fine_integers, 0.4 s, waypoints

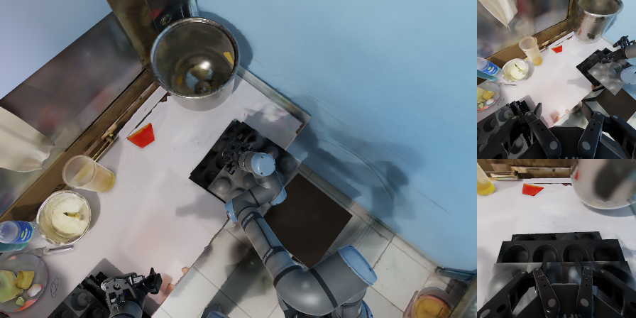R 734 -72 106, 36 30 -88, 64 -77 0, 66. L 374 291 421, 47 1 -88, 2 -100 0, 88. Camera 419 -29 1478, 22 -5 -98, -22 -97 0
73367,-7166,10646,-27230,-9925,-6793,6576,37423,29085,42113,-30417,-260,-7637,8759

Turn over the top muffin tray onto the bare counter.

71387,-8879,14090,-26891,-8747,-7408,6578,37424,29086,42117,-30416,-260,-7638,8760
